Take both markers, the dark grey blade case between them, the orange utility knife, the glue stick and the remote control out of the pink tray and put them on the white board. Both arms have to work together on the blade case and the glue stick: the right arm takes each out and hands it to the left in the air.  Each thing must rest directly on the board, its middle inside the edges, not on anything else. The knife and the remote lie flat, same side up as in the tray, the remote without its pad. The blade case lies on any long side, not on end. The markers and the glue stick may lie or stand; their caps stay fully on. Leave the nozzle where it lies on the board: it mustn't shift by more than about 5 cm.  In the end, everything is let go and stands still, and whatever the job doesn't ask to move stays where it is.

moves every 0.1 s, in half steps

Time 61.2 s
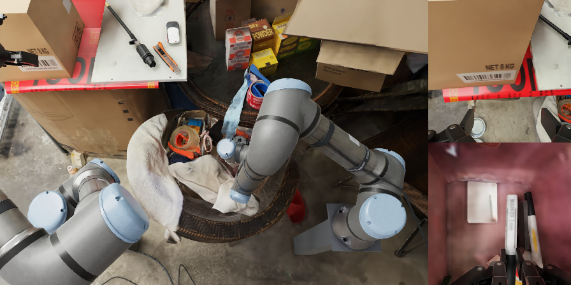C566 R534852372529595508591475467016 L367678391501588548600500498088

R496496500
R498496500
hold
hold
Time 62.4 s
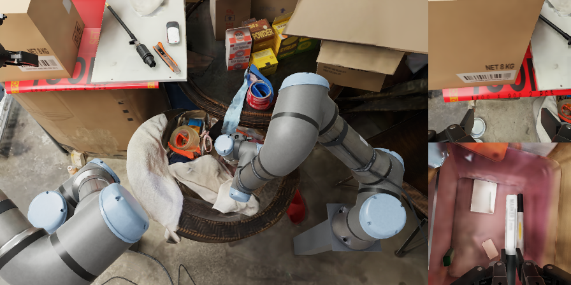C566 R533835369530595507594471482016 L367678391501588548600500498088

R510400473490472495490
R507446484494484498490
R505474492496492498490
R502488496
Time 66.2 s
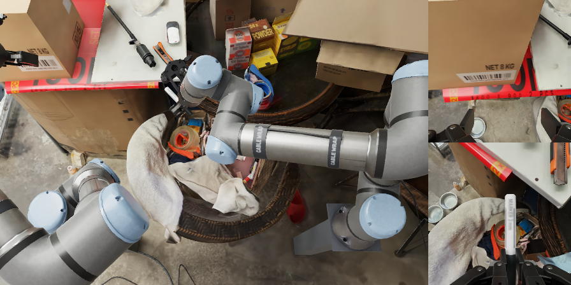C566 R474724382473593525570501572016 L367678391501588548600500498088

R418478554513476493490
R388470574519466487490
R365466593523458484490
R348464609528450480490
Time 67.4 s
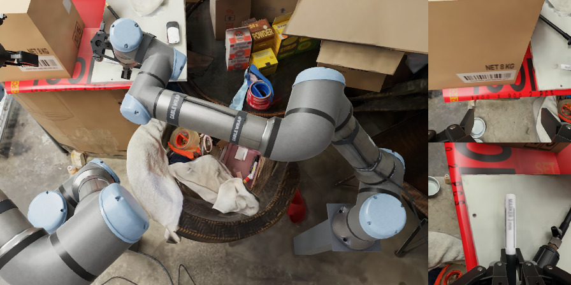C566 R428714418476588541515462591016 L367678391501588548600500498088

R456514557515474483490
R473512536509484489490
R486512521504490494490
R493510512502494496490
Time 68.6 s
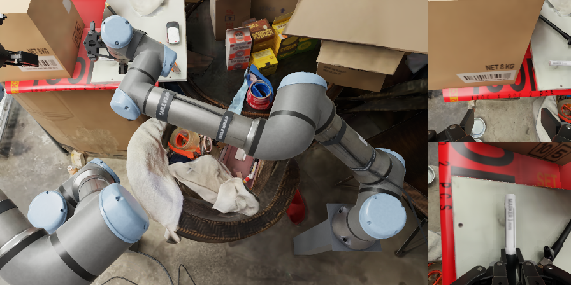C566 R424716424477587543504456590016 L367678391501588548600500498088

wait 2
R500510498
R500520498
R500522498
R500522498
R500518500
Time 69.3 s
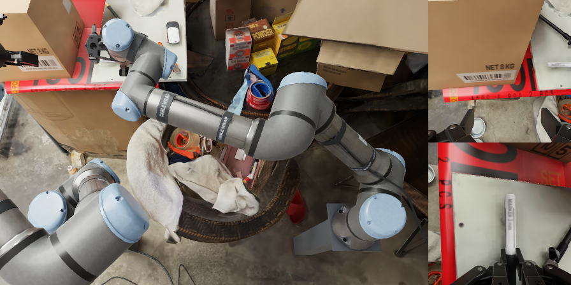C566 R424719424478587543504456590016 L367678391501588548600500498088

R500512500
R500508500
R500504498
R502500498
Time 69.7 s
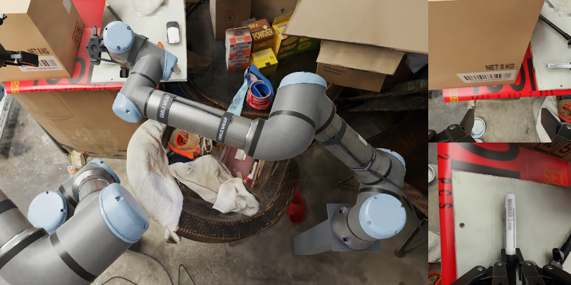C566 R424721424478587543504456590016 L367678391501588548600500498088

R502498498500500500514
R500494498500500502512
R500494500500500502512
R500494500500500502512
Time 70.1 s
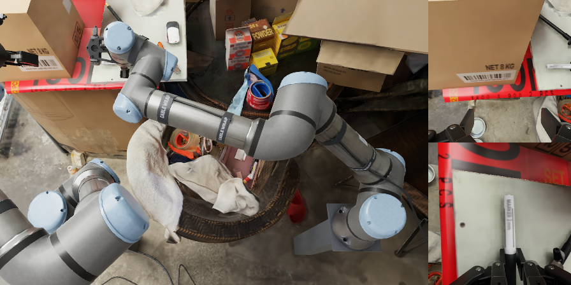C566 R424721424477587543504457590024 L367678391501588548600500498088

R502488498500500500508
R504482494
R505476492
R505470490
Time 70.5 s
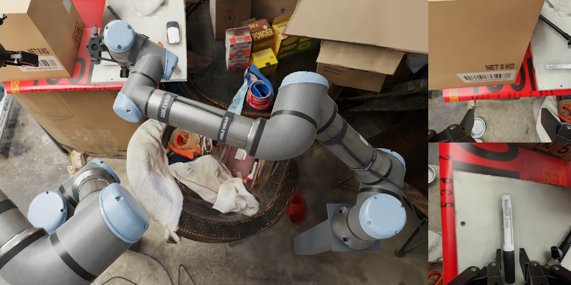C566 R424720423477587543504457590028 L367678391501588548600500498088

R503462492
R502456494
R502452496
R500456496
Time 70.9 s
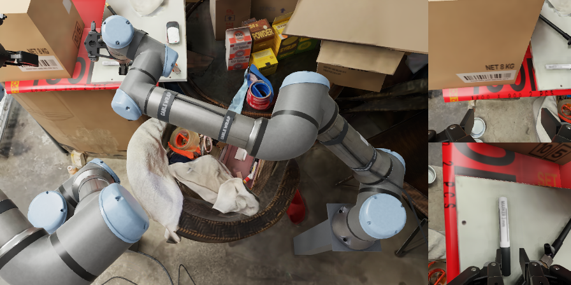C566 R425715423477587543504457590028 L367678391501588548600500498088

R500466498
R500478498
R500488500
R498494500
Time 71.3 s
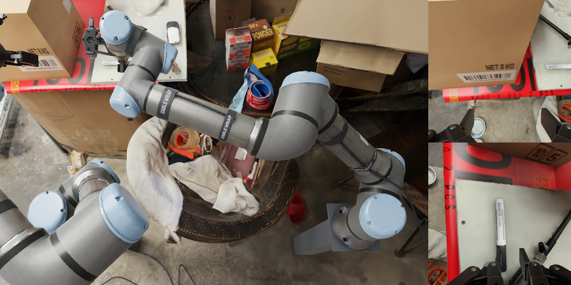C566 R425711422477587543504457590028 L367678391501588548600500498088

hold
hold
hold
R500506500
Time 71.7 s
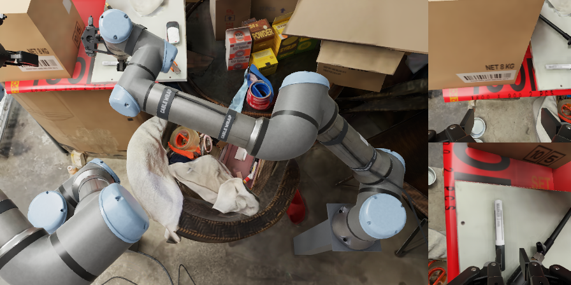C566 R424710422477587543504457590028 L367678391501588548600500498088

R500508500
R500506500
R500504500
hold
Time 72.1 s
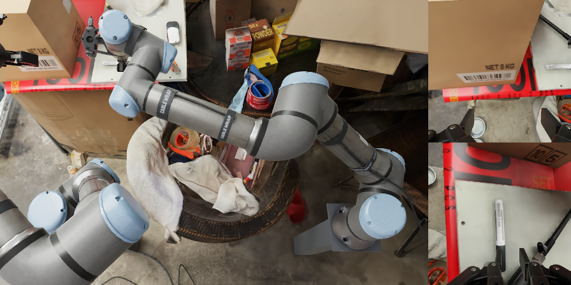C566 R424711422477587543504457590028 L367678391501588548600500498088

hold
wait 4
R502500494500502502500
R509504483496506502500
R521510463490514503500
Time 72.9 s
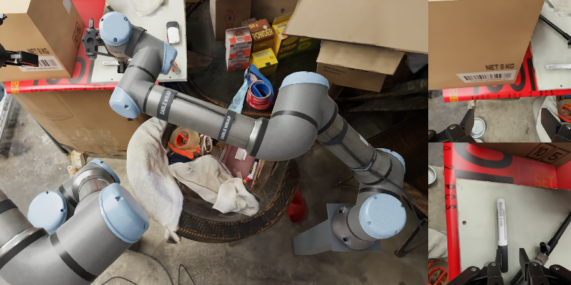C566 R425712422478588543505457590028 L367678391501588548600500498088

R536514438484522505500
R554524414475530506500
R576534389471538508500
R598544367465546508500
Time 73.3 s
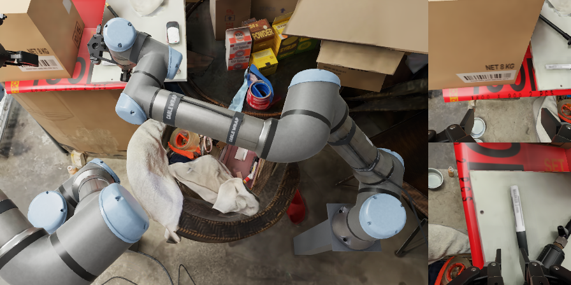C566 R431716412481591537516466592028 L367678391501588548600500498088

R621554350464552505500
R644564338462558503500
R667570329460564501500
R685576325460566497500
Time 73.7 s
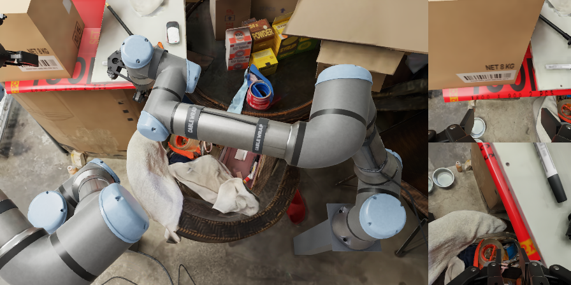C566 R447723394487596526538481590028 L367678391501588548600500498088

R648558366470552498500
R656562369472552494500
R661564373474552492500
R674568370475554490500
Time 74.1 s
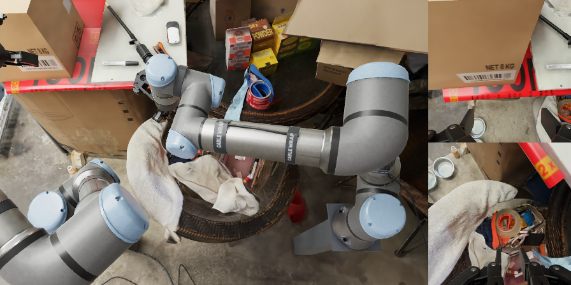C566 R466732377494599516558491581028 L367678391501588548600500498088

R677570374477554490500
R667564386481550491500
R643554406485542491500
R607540429488530493500
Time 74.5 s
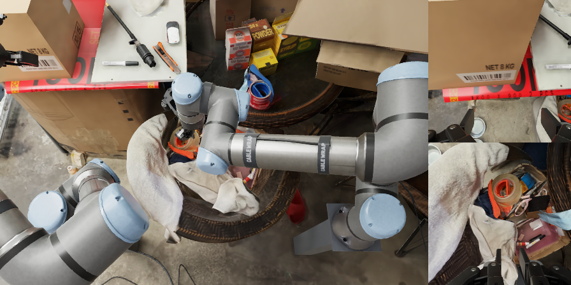C566 R486740363500600508573494568028 L367678391501588548600500498088

R571526455492520495500
R540514475496512498500
R521506487498506500500
R511500493
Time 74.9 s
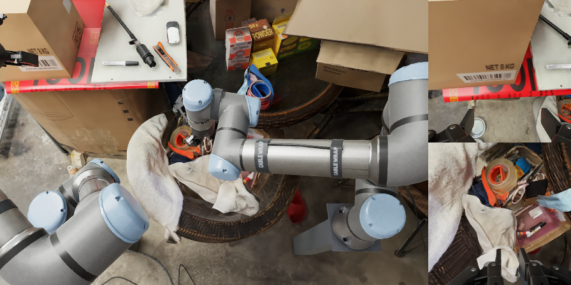C566 R493742359503600506577495563028 L367678391501588548600500498088

R504498496
R502496498
hold
hold
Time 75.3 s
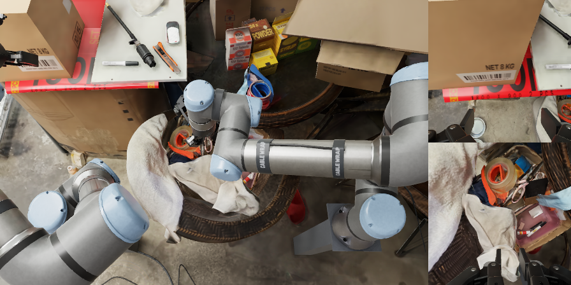C566 R493742358502600505578495563028 L367678391501588548600500498088

R500508502500502500500
R504536504498512498500
R509578509494528494500
R521630512491546489500
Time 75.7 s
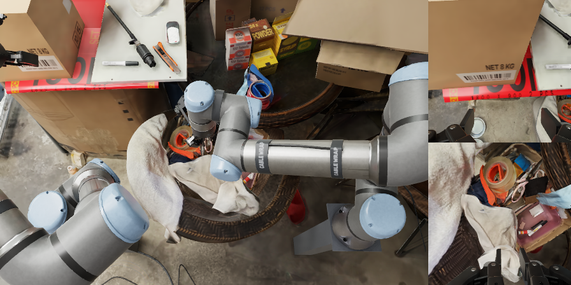C566 R493746359503600504580495559028 L367678391501588548600500498088

R535680515489564485500
R555720514487578481500
R575750511488590475500
R566698509489572479500
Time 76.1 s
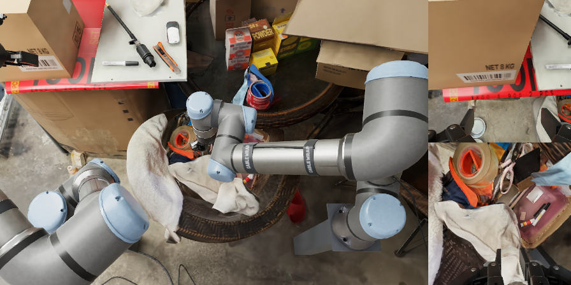C566 R499769360510599497594491533028 L367678391501588548600500498088

R582708504492578477500
R600714497492584475500
R621728491492592471500
R601680491494574475500
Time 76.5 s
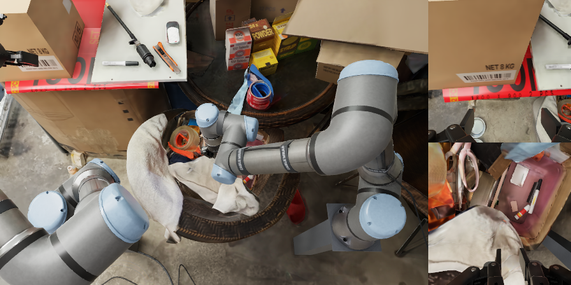C566 R510795360518598489598482500028 L367678391501588548600500498088

R609674484494574473500
R612662480496570474500
R616654474496570474500
R608634474498562476500
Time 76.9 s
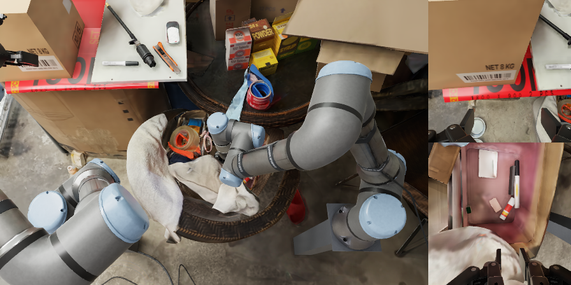C566 R523814358523595481592472471028 L367678391501588548600500498088

R588602478497548480500
R559568484499532486500
R537540491499518492500
R520524495500510494500
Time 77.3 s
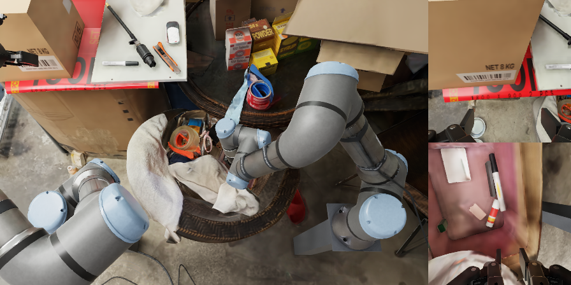C566 R531824356526594476584466458028 L367678391501588548600500498088

R510514499
R506508500
R504506500
R504504500
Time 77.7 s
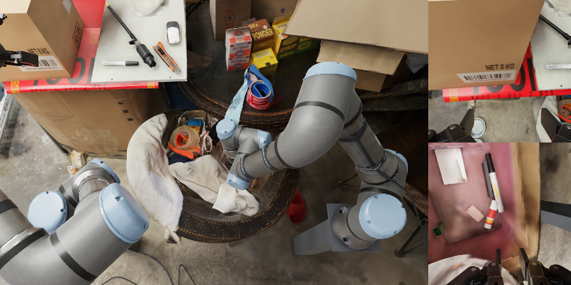C566 R532825355526593476583465456028 L367678391501588548600500498088

hold
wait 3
R494526506502508500500
R483588513506528500500
R479650519510548499500
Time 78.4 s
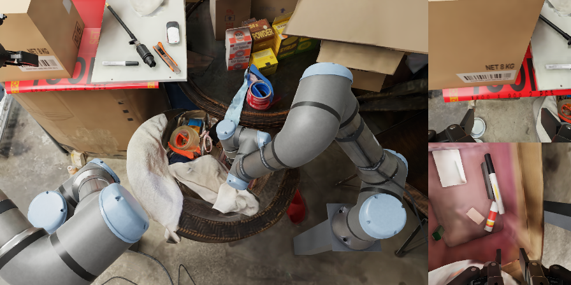C566 R531829356526594476581465452028 L367678391501588548600500498088

R481664519510554499500
R487634513508544499500
R493588508506530500500
R496548504504516500500
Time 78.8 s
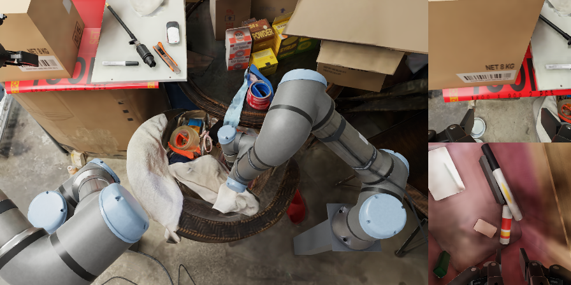C566 R530845358522594475570467437028 L367678391501588548600500498088

R498524502502508500500
R498510500
R498504500
hold
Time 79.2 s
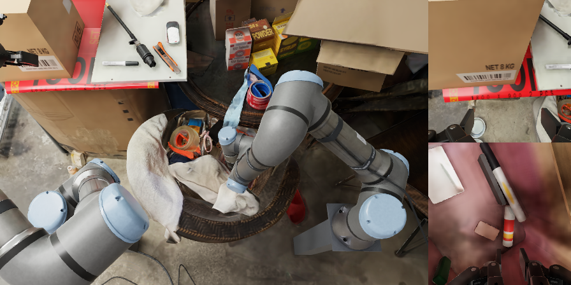C566 R530848358521594475568467435028 L367678391501588548600500498088

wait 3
R504510498
R508520497
R512532495
R515540493
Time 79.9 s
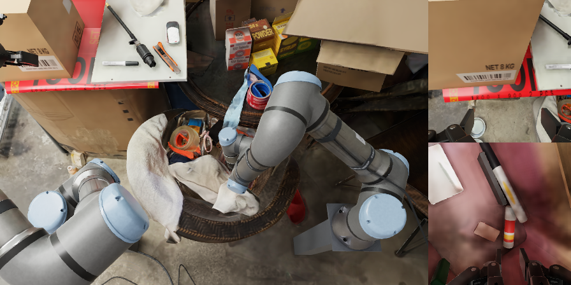C566 R530850358521595475568467435028 L367678391501588548600500498088

R517544493
R517544491
R517544491
R515542491
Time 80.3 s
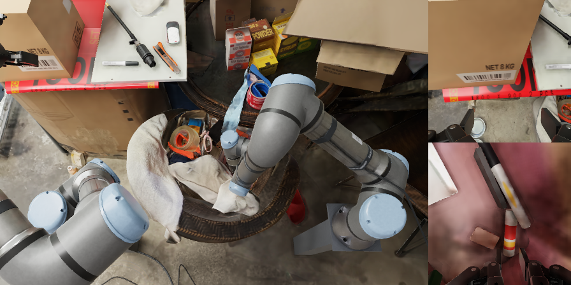C566 R532855357521594475568467435028 L367678391501588548600500498088

R511538491
R509534491
R507526492
R504520494
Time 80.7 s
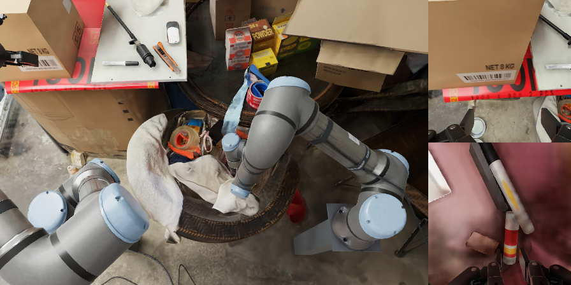C566 R533859356521594475568467435028 L367678391501588548600500498088

R504514496
R502508496
R502506498500500500473
R500504498500500500473
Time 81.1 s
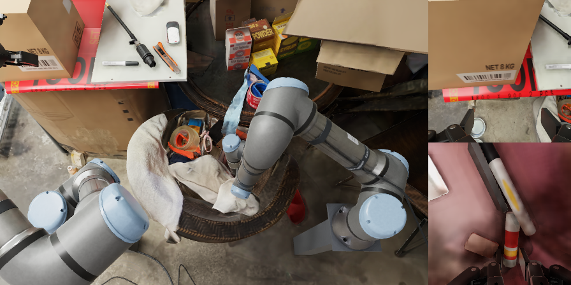C566 R533860356521594475568467435028 L367678391501588548600500498088

R500502498500500500473
hold
R500500500500500500483
R500500500500500500483
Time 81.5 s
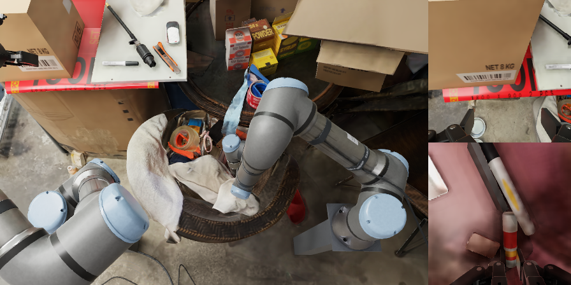C566 R533860356521595475568467435018 L367678391501588548600500498088

R500494500500500500483
R500490502
R493482508
R487474513
R483472517
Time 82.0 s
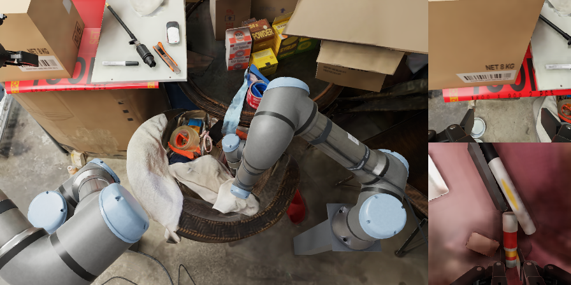C566 R533859356521594475568467435018 L367678391501588548600500498088

R481466519
R481462519
R483456519
R485460515
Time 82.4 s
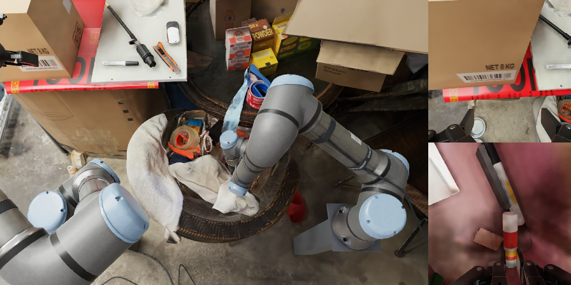C566 R531855358521594475568467435018 L367678391501588548600500498088

R489456513
R491454511
R493452510
R496454506
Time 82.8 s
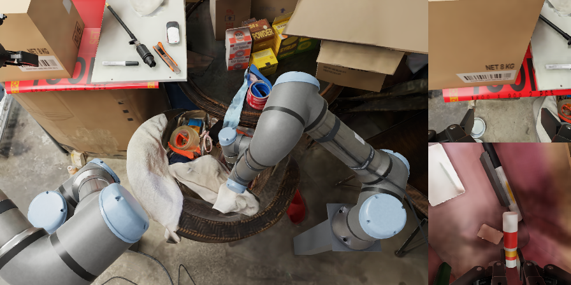C566 R530850359521594475568467435017 L367678391501588548600500498088

R498466504
R500476504
R500486504
R500490504
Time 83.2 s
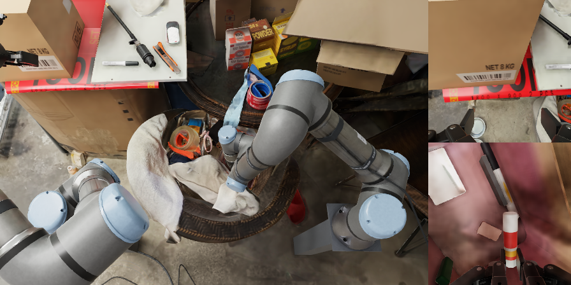C566 R529847359521594475568467435017 L367678391501588548600500498088

R500494502
R500494502
R500496502
hold
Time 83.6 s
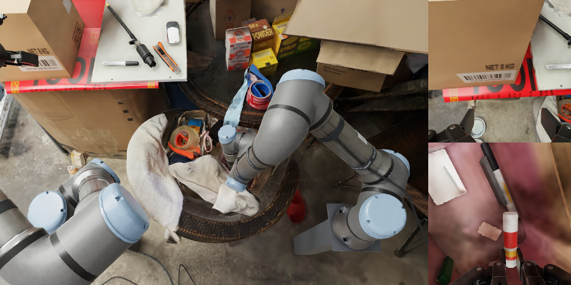C566 R529847359521594475568467435017 L367678391501588548600500498088

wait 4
R494468498501498508490
R487392491506494528490
R485322481511490547490
R490306475512488551490
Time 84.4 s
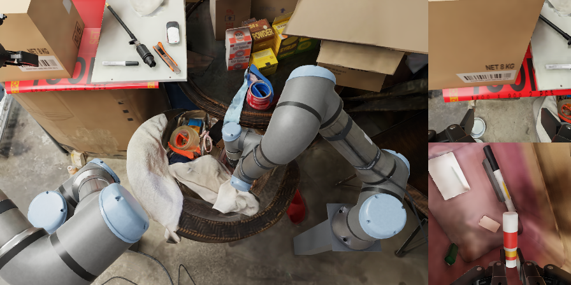C566 R528836359513597477572475435017 L367678391501588548600500498088

R494344477509490541490
R499398482506492528490
R501444488503496516490
R500474494501498508490
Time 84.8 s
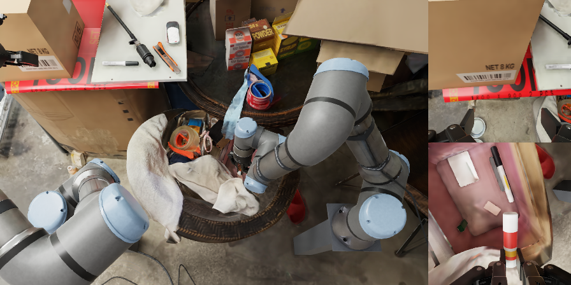C566 R528821357500598481577488437017 L367678391501588548600500498088

R498488496
R498494498
hold
hold
